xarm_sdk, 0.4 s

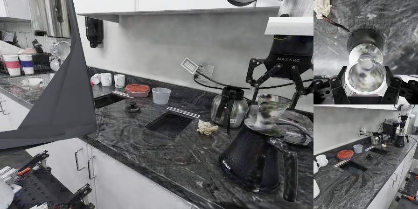R 468 -516 220, 0 0 -100, 1 -100 0, 73. Camera 10 -465 335, 80 48 -36, 54 -84 7
arm.set_servo_cartesian([468.0, -515.7, 220.1, -179.9, 0.1, 0.7])
arm.set_gripper_position(701)

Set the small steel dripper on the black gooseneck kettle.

arm.set_servo_cartesian([467.3, -511.9, 221.1, -179.7, -0.1, 0.7])
arm.set_gripper_position(317)
